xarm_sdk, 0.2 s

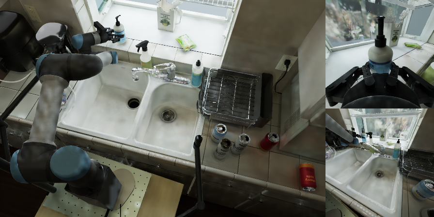R 894 199 159, 78 -53 -34, -56 -83 1, 56. Camera -156 -377 1210, 48 14 -86, 26 -97 0
arm.set_servo_cartesian([893.7, 198.6, 159.0, 178.4, -70.4, -32.8])
arm.set_gripper_position(565)

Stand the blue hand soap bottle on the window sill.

arm.set_servo_cartesian([894.6, 199.7, 162.8, 179.0, -70.4, -33.3])
arm.set_gripper_position(395)
